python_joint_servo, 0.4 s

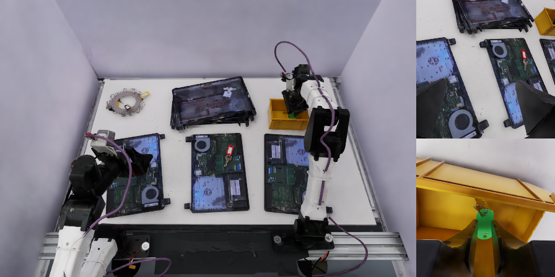R joints -6 133 112 -49 1 -14, 499 -367 47, 34 -4 -94, 12 -99 9, 20. L joints -7 29 33 -22 17 -17, 233 220 233, 88 -39 -28, -28 -89 35, 94. Camera -165 -11 950, 53 0 -85, -4 -100 -3
right.servo_j([-0.106, 2.325, 1.961, -0.861, 0.016, -0.248])
right.gripper.move(0.020)
left.servo_j([-0.115, 0.503, 0.582, -0.382, 0.299, -0.289])
left.gripper.move(0.094)

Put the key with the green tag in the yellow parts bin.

right.servo_j([-0.106, 2.325, 1.961, -0.861, 0.017, -0.248])
right.gripper.move(0.038)
